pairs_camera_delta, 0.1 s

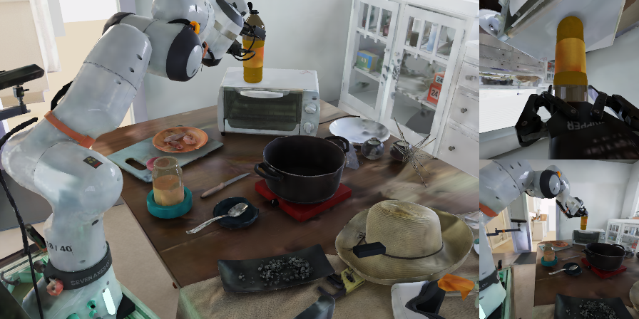R 51 -432 1532, 55 7 83, -78 -31 54, 88. Camera 763, 0 -86 -50

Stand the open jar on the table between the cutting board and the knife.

position x=-18 y=+2 z=-27 rotation rx=-0.7 ry=-0.1 rz=+0.4 grip=+1
